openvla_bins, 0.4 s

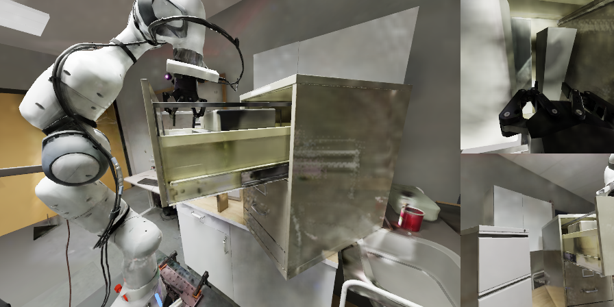R -162 -101 511, -16 93 32, -92 -3 -39, 62. Camera 651, -5 -97 -23

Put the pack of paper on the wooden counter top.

127 131 128 129 126 131 179
